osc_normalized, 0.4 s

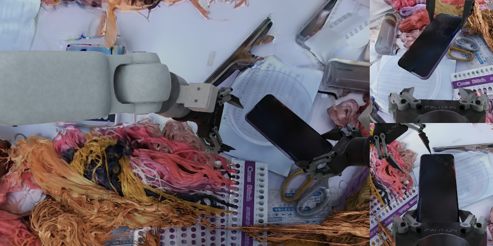R 438 -177 154, 29 40 -87, 80 -60 -1, 82. L 478 -33 122, 15 -60 -78, -97 7 -24, 89. Camera 116 27 942, 40 6 -91, 14 -99 0

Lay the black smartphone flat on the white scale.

[0.075, 0.255, -0.011, -0.009, 0.007, 0.153, 0.19, 0.082, 0.296, 0.202, -0.043, 0.184, -0.098, -1.00]
